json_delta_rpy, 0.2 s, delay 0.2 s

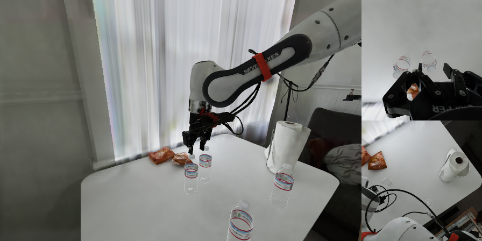R 578 250 233, 4 0 -100, 4 100 0, 58. Camera 172 626 533, 77 -56 -30, -58 -81 1

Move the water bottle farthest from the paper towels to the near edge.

{"arm": {"position": {"x": -0.4, "y": 0.5, "z": 0.0}, "rotation": {"roll": 0.0, "pitch": 0.0, "yaw": -0.2}, "grip": 0.66}}
